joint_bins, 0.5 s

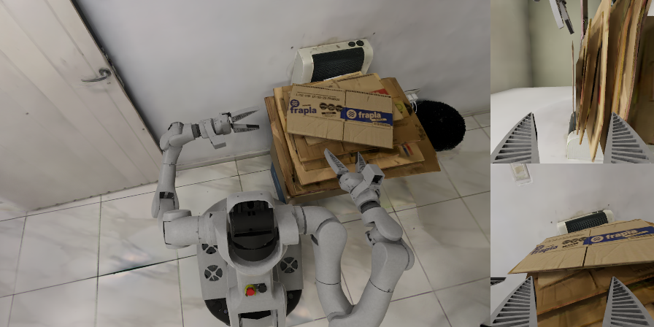R joints -110 3 135 -162 138 -62 6, 250 -363 888, 95 1 -31, -7 -97 -23, 119. L joints 28 25 9 -102 10 -56 -53, 461 -67 860, 13 -99 5, 3 -5 -100, 119. Camera -195 30 1735, 46 -3 -89, -8 -100 -1

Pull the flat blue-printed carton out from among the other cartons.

122 59 98 192 42 136 187 252 128 128 128 128 128 128 128 253
